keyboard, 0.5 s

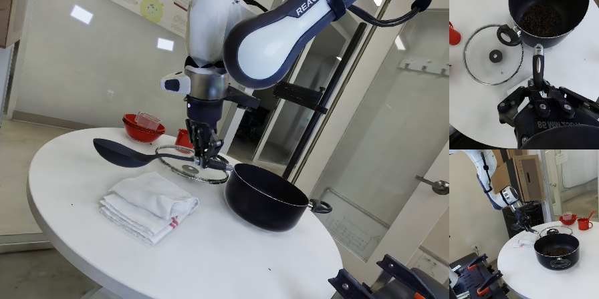R 15 183 549, 27 92 27, 61 5 -79, 26. Camera 315, 10 24 97, 93 -38 0

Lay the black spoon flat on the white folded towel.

> f47 j1 x26
